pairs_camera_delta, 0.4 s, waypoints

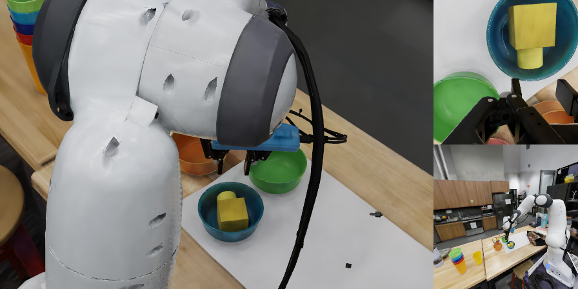R 30 42 1158, -10 71 70, -99 -4 -11, 46. Camera 965, 0 -70 -71

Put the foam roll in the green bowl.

position x=-8 y=+18 z=-13 rotation rx=+0.3 ry=-3.3 rz=-3.8 grip=-1
